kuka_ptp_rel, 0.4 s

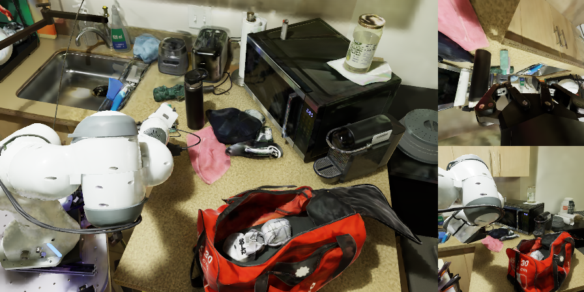R joints -50 60 57 -155 -36 195 -58, 360 343 156, 7 81 -58, -100 9 1, 60. Camera 319 -641 1059, 19 65 -73, 96 -28 0

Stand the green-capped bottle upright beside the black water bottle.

PTP_REL {A1 18.89, A2 -10.87, A3 -5.29, A4 7.15, A5 12.09, A6 -2.12, A7 6.46}
GRIP(59.9)
